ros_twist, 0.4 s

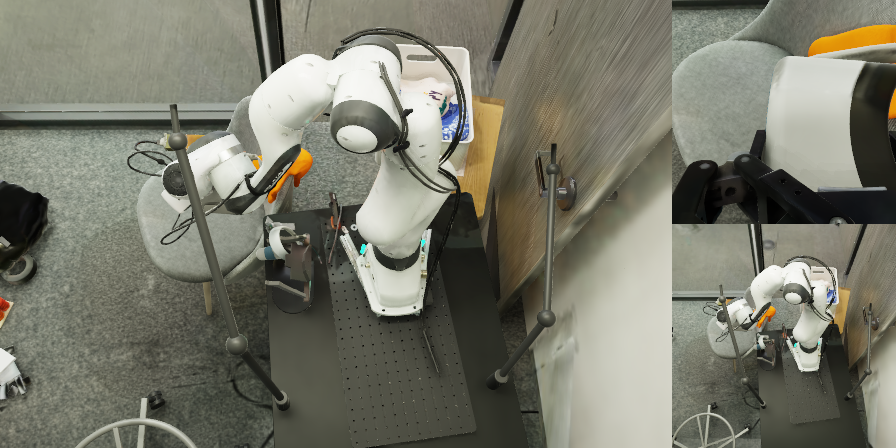R 448 -219 293, -5 -51 -86, -99 12 -1, 85. Camera 211 587 1629, -4 -43 -90, -100 10 0

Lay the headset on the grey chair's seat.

twist: {linear: {x: 0.151, y: -0.186, z: -0.162}, angular: {x: -0.14, y: 0.04, z: 0.07}}
gripper: {position: 0.045}
